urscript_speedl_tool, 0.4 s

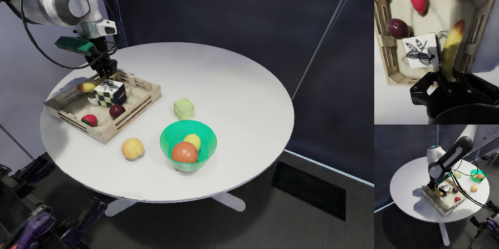R -313 400 651, 0 100 -2, -90 1 44, 35. Camera 463, 1 71 71, 100 -1 0

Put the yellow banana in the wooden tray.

speedl(in_tool([0.000, 0.000, 0.037, 0.00, 0.00, 0.00]), a=5)
rq_move(255)
